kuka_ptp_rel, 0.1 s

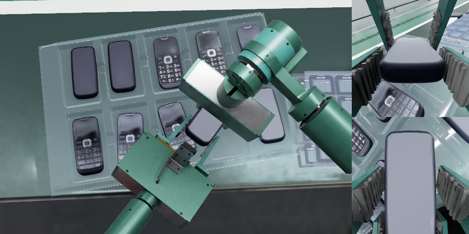R joints -60 96 61 -78 2 93 84, 429 -77 114, 26 5 -97, -60 -78 -20, 54. L joints 70 98 -20 -51 78 41 -98, 389 -46 115, 80 -55 -26, -60 -77 -21, 53. Camera 25 6 1051, 39 -1 -92, -3 -100 0

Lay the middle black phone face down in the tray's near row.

R: GRIP(43.2)
L: GRIP(46.9)
